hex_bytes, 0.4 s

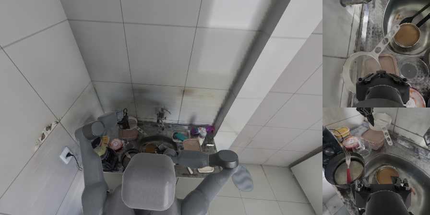R -47 1115 551, -44 75 49, 75 1 66, 72. L -279 1107 774, 21 95 25, 4 24 -97, 3. Camera 1400, 2 72 69, 100 -3 0

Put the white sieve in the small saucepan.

7A491779F7CC7C08331CC9008888117EB82B796FFF
